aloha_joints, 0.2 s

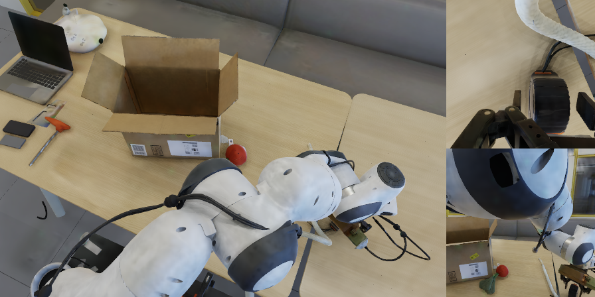R joints -30 50 -8 -90 13 139 -16, 562 -402 50, 1 4 -100, 47 88 4, 60. Camera 85 -210 1043, 48 23 -85, 42 -91 0
[-0.517, 0.865, -0.132, -1.578, 0.219, 2.424, -0.281, 0.72]

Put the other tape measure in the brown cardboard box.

[-0.517, 0.867, -0.131, -1.585, 0.221, 2.458, -0.284, 0.72]
